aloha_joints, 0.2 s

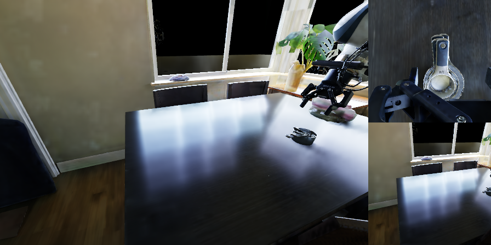R joints -41 32 5 -103 26 117 47, 528 -267 152, 7 50 -87, 99 -16 -2, 88. Camera 284 461 382, 79 -42 -45, -47 -88 0
[-0.716, 0.557, 0.092, -1.797, 0.460, 2.045, 0.819, 1.00]

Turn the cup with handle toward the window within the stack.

[-0.724, 0.571, 0.094, -1.773, 0.462, 2.016, 0.814, 1.00]
